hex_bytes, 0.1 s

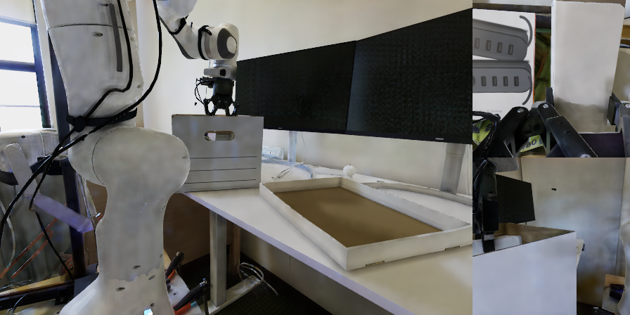R -64 42 894, -11 99 5, 96 9 27, 52. Camera 267, 0 19 98, 100 -1 0

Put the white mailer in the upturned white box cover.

8127E56AB800800800DBC
